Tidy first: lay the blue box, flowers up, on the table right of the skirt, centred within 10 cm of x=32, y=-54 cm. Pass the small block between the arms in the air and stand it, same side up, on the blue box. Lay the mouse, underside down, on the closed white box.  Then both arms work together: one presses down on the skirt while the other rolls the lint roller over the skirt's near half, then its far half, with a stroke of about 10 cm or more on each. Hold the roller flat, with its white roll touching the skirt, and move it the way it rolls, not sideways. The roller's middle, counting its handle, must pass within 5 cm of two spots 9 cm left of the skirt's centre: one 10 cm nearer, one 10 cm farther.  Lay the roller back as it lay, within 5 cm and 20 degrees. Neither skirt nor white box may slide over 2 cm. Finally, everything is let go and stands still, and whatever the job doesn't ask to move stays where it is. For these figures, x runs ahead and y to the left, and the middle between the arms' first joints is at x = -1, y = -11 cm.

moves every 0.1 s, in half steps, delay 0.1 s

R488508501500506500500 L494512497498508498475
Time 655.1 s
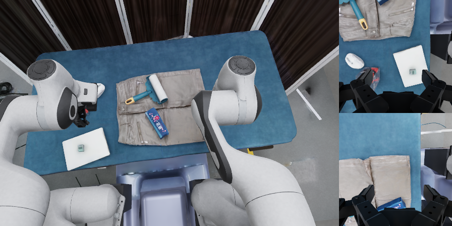C571 R548707322500600498505498400085e553621205 L423704319499600501503501400085e429620201

R475518503500512500500 L487524492497518496475
R439544507500530500500 L470556482491542489478
R406570511500546500500 L453588472486564484487
R374596511500560500500 L442616463480582479500
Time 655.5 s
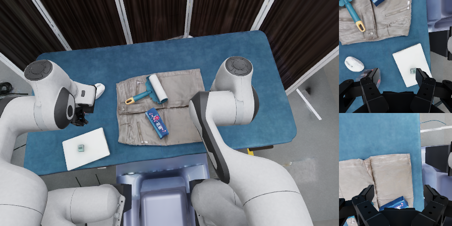C571 R544709322500600499497499400085e552620206 L421706318502600499492499400062e428620202

R359612513498568500500 L436634460479592477500
R353618514498574500500 L436640460479596477500
R351620514498576500500 L436640462479598477500
R351620516498578502500 L436638464479600477500
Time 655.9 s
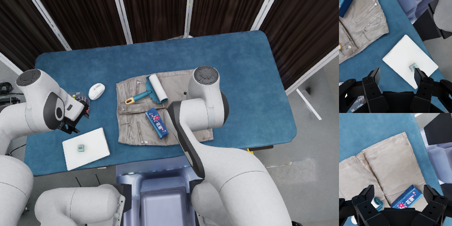C571 R525722324500600500466500406085e548617215 L411723312510599486450493414060e422617211

R349620516498578502500 L434638464477602477500
R353616518498576504500 L434636466477600477500
R356610521496574503500 L432634465476598479500
R374596523495564505500 L437616472480586481500
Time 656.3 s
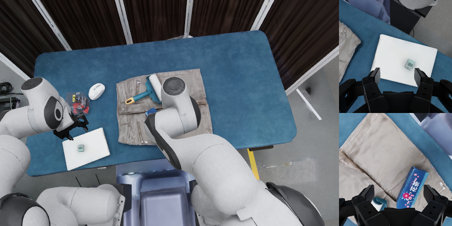C571 R504738325502600502434503425085e543614231 L401741305511595471414495449060e418613227

R394584525496554503500 L442600479482574486500
R424564525496540503500 L453574488485556490500
R445548521496530503500 L464554496489542495500
R466530518498520504500 L476532501492526497500
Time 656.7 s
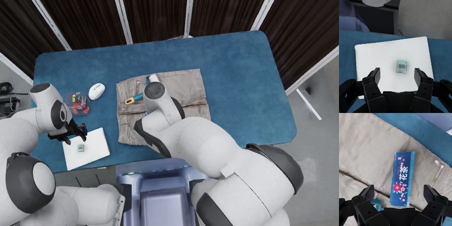C571 R490749326501600501418501443085e539613248 L394755301507592461402499481060e417613245

R480518514498512502500 L483518504496516500500
R489512511500506500500 L489510505498510500500
R493508509 L491506505500506500500
R495508507 L492506503
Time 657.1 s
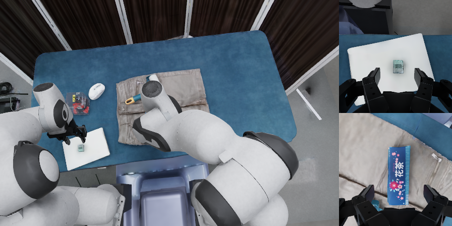C571 R487751327500600500415500448085e539614253 L393757301505591458401500488060e418614250

R495508505 L494506501
R495508505 L494506501
R496506503 L496504501
R498504502 L498504502
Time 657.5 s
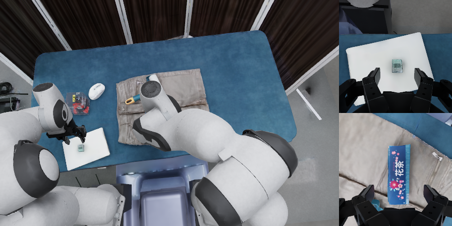C571 R487751328500600500414501449085e539614255 L392757301505591458401500489060e418614250

hold
hold
hold
hold
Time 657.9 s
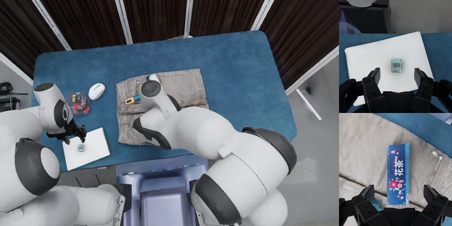C571 R486752328500600500414500449085e539614256 L392758301504591458401500490060e418614251

hold
R502514498 L502508498
R502530498 L502518498500496500500
R504560497 L502540498
R505588493 L504560497500492500500
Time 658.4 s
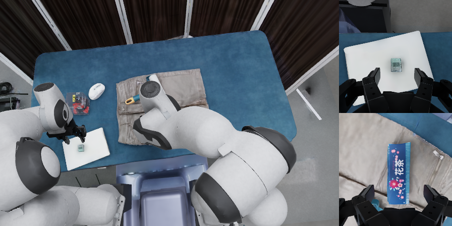C571 R486753329501600501414501448085e539615258 L391759301504591458401499490060e418614253

R505602491 L507572495498494498500
R505608491494502503500 L509576493498494498500
R503590492494502503500 L509562491
R501570494496502503500 L511548495
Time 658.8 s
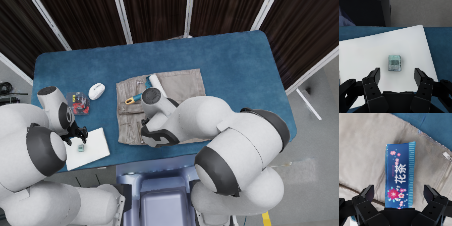C571 R487765328501600502415501448085e540618270 L391767301504591458401499488060e419616261

R496540498 L512528497
R496520503e482510514 L514514502
R495506505e484502500 L514506504
R497500506 L513502506
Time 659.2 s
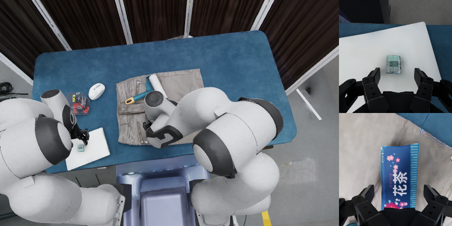C571 R487772327499600500414499449085e540621278 L390772300504590457401498488060e420618267

L513502506
L512500503
L506500501
hold
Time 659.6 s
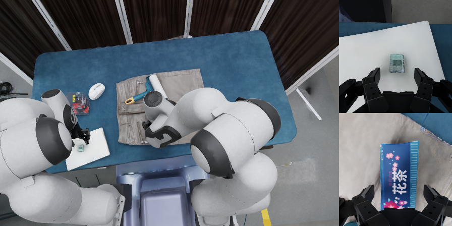C571 R487773328500600500414500449085e538621278 L392772301505591458401499487060e420618267

hold
hold
R502496500
R502496500
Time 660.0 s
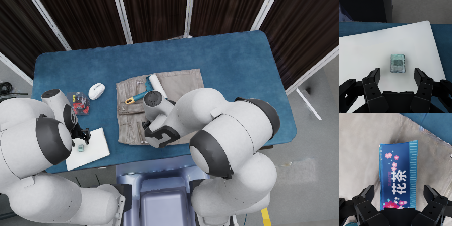C571 R486773328499600500414499450085e538622278 L392772301505591458401500486060e420618267

R502496500
hold
hold
hold
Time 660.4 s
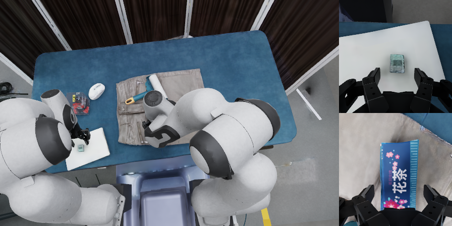C571 R486772328499600500414500449085e538621277 L392772301506591458401500486060e420618267

R502500496
R502502496498500498460 L502500500500500500460
R502500496498500498460 L502500500500500500460
R502500496498500498460 L502500500500500500460
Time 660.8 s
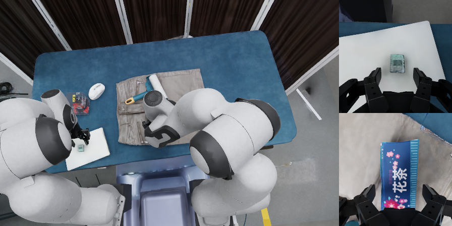C571 R486772328499600500414500449077e538621277 L392772301506591458401500486052e420618267

R502500496498500498460 L500498500500500500460
R502500496498500500460 L500498500500500500461
R502500498500500500460e487498490 L500498500500500500469
R502500498500500500460e485498490 L500498498500500500476
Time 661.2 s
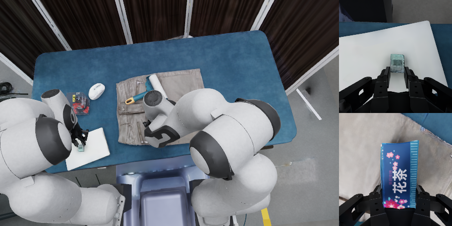C571 R487772328500600500414500449047e538621277 L392772301506591458401500486025e420618267

R500502498500500500460 L500498498500500500476
R500502498500500500460 L500498498500500500476
R502502498500500500460
R502486498 L500486498
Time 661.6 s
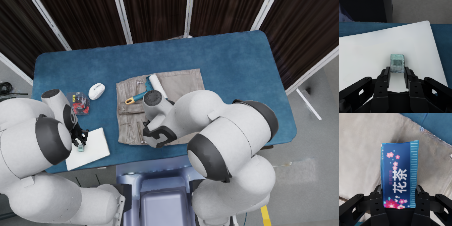C571 R487772328500600500414500449046e536621276 L392772301506591458401500486025e420618267

R502470498 L500474498
R506430499 L504440500
R510394501 L506410499
R532382504504490499490 L516396504
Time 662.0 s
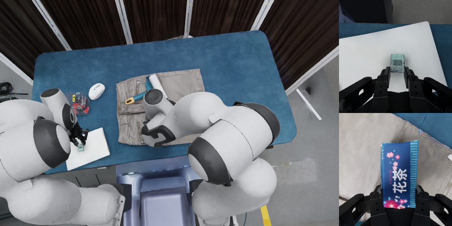C571 R487769327499600498414498449046e537619272 L393769301506591458401501487025e419617264

R558386505506482499490 L525394509
R606418503506470499490 L546408516500478502490
R643448499504460499490 L564422522500462504490
R675474499502452498490 L599440534498446504490
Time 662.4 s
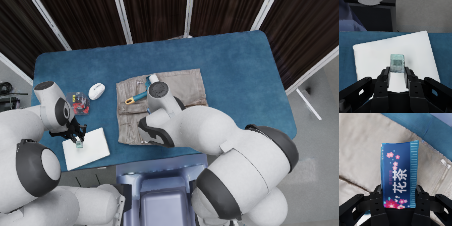C571 R494755328499600499420498441046e540614256 L396756303508591459401502483025e418614250

R691488501502446498490 L625454546496436503490
R695492502502444498490 L645464554496430501490
R693492502502442498490 L652470559494428503490
R689490503504442499490 L652470559494428501490
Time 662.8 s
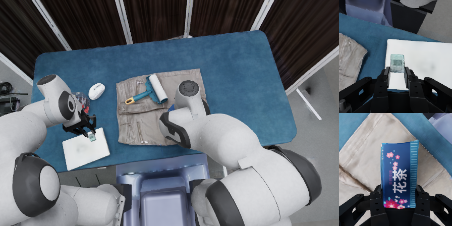C571 R521754328499600498438498421046e546612247 L414749310520591465411502454025e420613245

R689490505504440499490 L652472561494426501490
R693492507504440499490 L649472563496426501490
R695494508504440497490 L649474565498424504490
R695496508504438497490 L649476567498424504490
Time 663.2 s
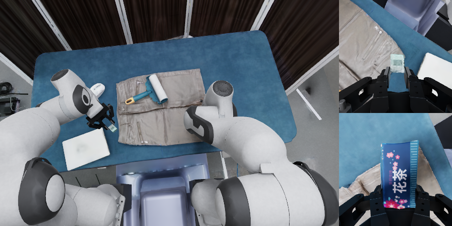C571 R549753328498600498463498407046e551612243 L437746319533590472433502426025e422613245

R695498508504438497490 L649476565498424504490
R678514512505438495490 L649476565498426502490
R665532518503440494490 L649476565498426502490
R631564520501458492490 L640478561496430501490
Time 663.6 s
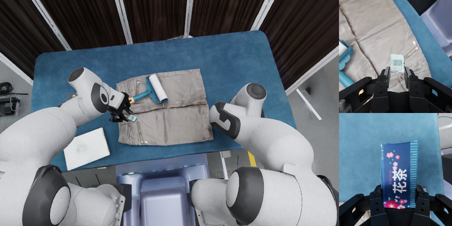C571 R575753326497600500493500400046e556612244 L459742329540591486463501407025e425612244

R602590523499474492490 L632480558496432501490
R566602522497486494490 L611486552496442501490
R542604521497494496490 L593494548496450501490
R528586522497496496490 L568500537496464501490
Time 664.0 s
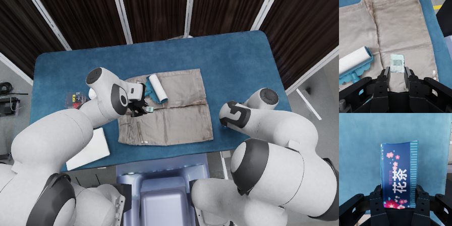C571 R587763326498600501506501400046e559614256 L477738336542591498493501400025e428612245

R519566525499498494490 L549504530496472500490
R513542526 L530506522496482500490
R511522528 L518506516498488500490
R509512525 L513506512498492500490
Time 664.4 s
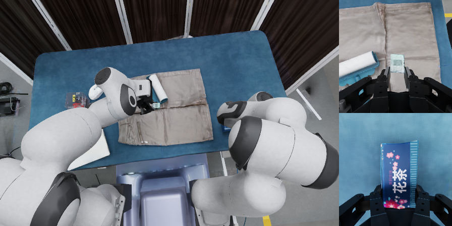C571 R589772326499600499507499400046e560617268 L483737339542591503505501400025e430613246

R509506525 L513506510498494500490
R509504523 L513506508498494500490
R507504521 L513506508
R508506519 L511506507
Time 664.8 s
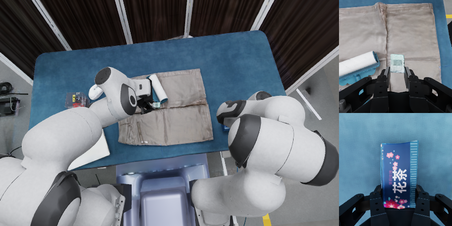C571 R590772327499600500507500400046e560617269 L484737340543590503507500400025e431613247

R507506511 L509506505
R505506505 L506504503
R504504500
hold
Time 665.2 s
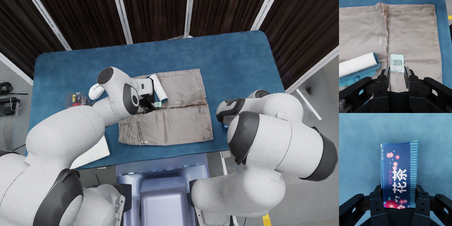C571 R590773329500600500508500400046e560618271 L485738340542591503508500400025e432613249

L498496500
L498496500
L496496500
L496498498
L496498498
L496498498
L496498498
L496498498
R500498498500500500526 L496498498
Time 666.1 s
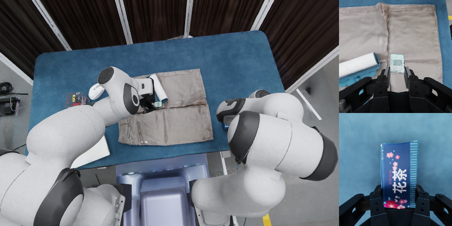C571 R590773329500600500507500400046e560618272 L485738341542591503508500400025e432613249

R500498498500500500526 L498498498
R500498498500500500526 L498498498
R500498498500500500520 L498498498
R498482498500500500511
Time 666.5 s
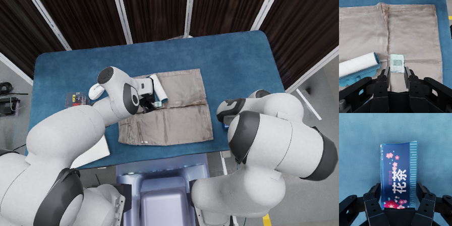C571 R591773329500600500507500400065e561618271 L485738341542590503508500400025e432613249

R498468498 L499500496
R496422498 L499500496
R492382497 L499500496
R472358499498502504500 L499502496
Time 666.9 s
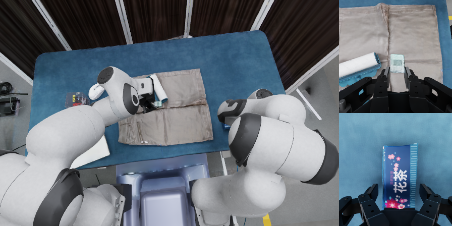C571 R591770329501600500508500400072e560617267 L485738341543590504508500400025e432613249

R450350500499502506500 L499502496
R413370503500502516500 L499502496
R381394504499502522500
R346422507496502530500
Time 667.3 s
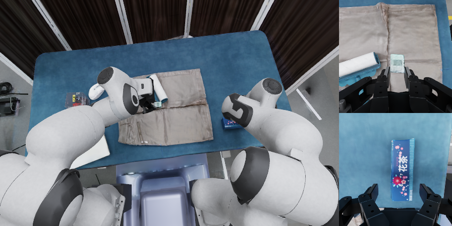C571 R586751331497600500508501400072e558613249 L485738340542591503508500400025e432613248

R321442510494502534500
R309454513494502535500
R307458515494502535500
R309458515494502535500
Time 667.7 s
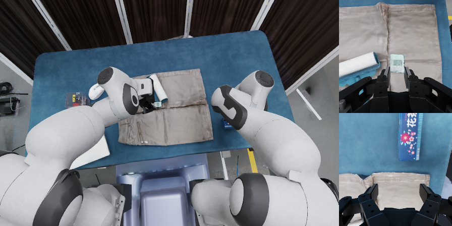C571 R561743334481598500508502400072e557612240 L485738340542590503508500400025e431613248

R311456515491502537500
R313454517491502537500
R313454517491500537500
R318456518492500535500
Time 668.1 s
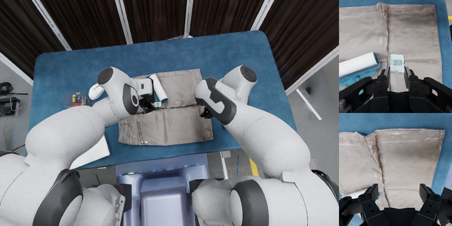C571 R534738337463593499508502400072e556612240 L485738340542590503508500400025e431613248

R324462519492500533500
R349470518490498529500
R371476516491498525500
R406482513492496519500
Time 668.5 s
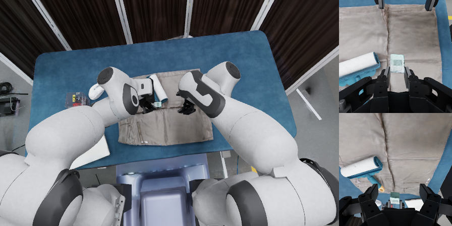C571 R510732340449586498506502400072e555612243 L485738340542590503508500400025e431613248

R432486510494496515500
R457490505497496510500
R474492501497496508500
R482494498497496506500
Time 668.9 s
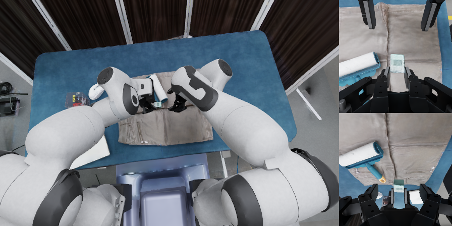C571 R501731342445583497506501400072e553612247 L485738340542590503508500400025e431613248

R484494496497496506500
R484494496497496506500
R484494496497494506500
R486494496498496504500
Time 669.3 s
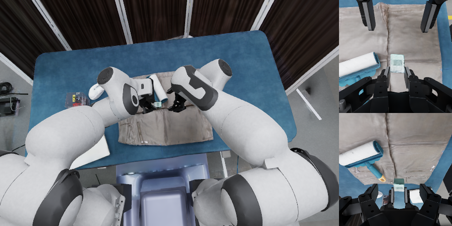C571 R501731342444583497506500400072e553612247 L485738340542590503508500400025e431613248

R490496499
R496498500
hold
hold
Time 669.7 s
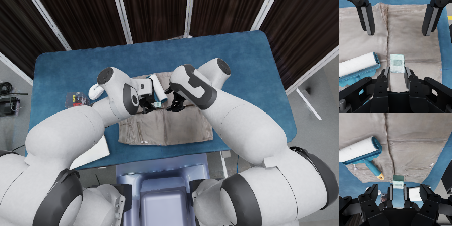C571 R499730341443582495508500400072e553612248 L485738340542590503508500400025e431613248

hold
hold
hold
hold
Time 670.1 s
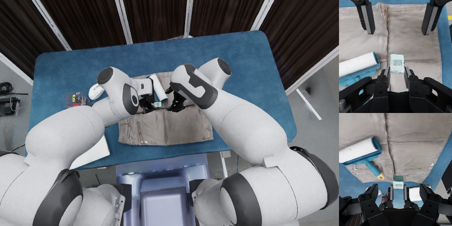C571 R499730342443582495507499400072e553612248 L485738340542590503508500400025e431613248

hold
R492510499500500500481
R486520498500500500481
R476536499500500500485
R470548500500500498493
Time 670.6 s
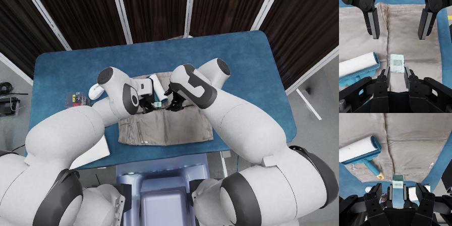C571 R498731341442581495508499400056e552612249 L485738340542590503508500400025e431613248

R473548503
R477544505
R485530508
R493516511
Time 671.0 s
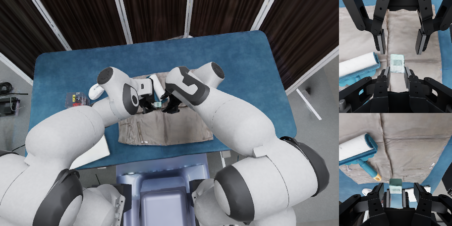C571 R494737340442581493508498400052e550613253 L485738340542590503508500400025e431613248

R497508512504502497500
R499504510506502497500
R499504508506502499500
R499504506
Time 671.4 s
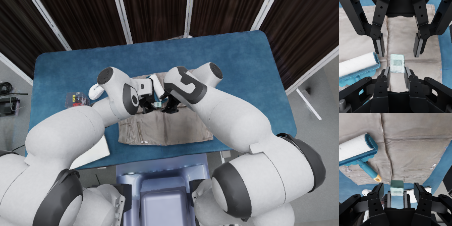C571 R493738341442581494508498400052e549613254 L485738340542590503508500400025e431613248

R500504502
R502506500
R504504499
R504504497
